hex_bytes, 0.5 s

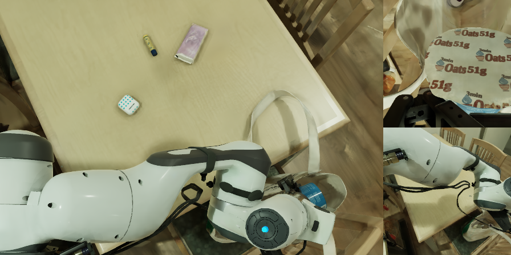R 281 975 102, 45 87 22, -43 -1 90, 79. Camera 1032, 0 96 29, 100 0 0

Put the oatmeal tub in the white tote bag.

82F88F85F8008008008AE
